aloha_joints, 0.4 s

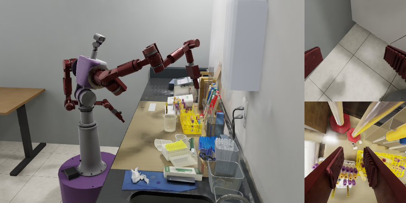R joints 57 38 -23 -70 93 101 36, 586 -629 214, 15 -25 -96, -43 -89 16, 27. L joints 76 89 -77 -84 10 47 -15, 514 405 -398, 58 1 -81, -2 -100 -2, 92. Base. Head -42 33. Camera -690 -1942 762, 53 78 -34, 83 -56 0
[1.318, 1.546, -1.353, -1.462, 0.167, 0.812, -0.270, 1.00, 0.989, 0.672, -0.404, -1.217, 1.616, 1.767, 0.636, 0.29, 0.000, 0.000, 0.000, -0.732, 0.577]

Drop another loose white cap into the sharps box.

[1.318, 1.546, -1.353, -1.462, 0.167, 0.812, -0.270, 1.00, 0.830, 0.687, -0.568, -1.192, 1.683, 1.575, 0.311, 0.28, 0.000, 0.000, 0.000, -0.729, 0.574]
